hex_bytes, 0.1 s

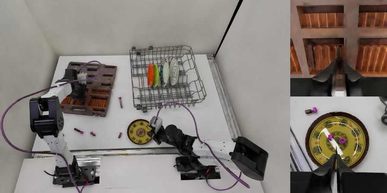R 39 920 337, -78 41 47, 52 0 86, 2. L -361 939 560, 4 92 40, 100 -1 -7, 11. Camera 984, 2 85 53, 100 -2 0

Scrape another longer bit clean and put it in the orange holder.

800800800800800800FFF8067F780C800800800B71
